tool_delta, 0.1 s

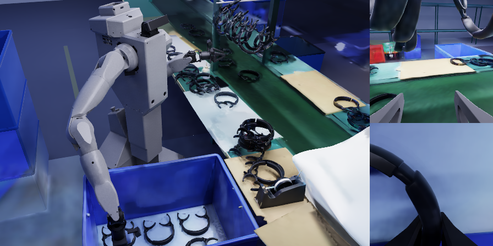R -310 1404 957, 3 99 -13, 29 -14 -95, 21. L 252 841 2039, 99 -6 8, 8 0 -100, 57. Camera 1128, 0 56 83, 100 0 0

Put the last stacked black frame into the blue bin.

R505493529500500500479 L500500500500500500501
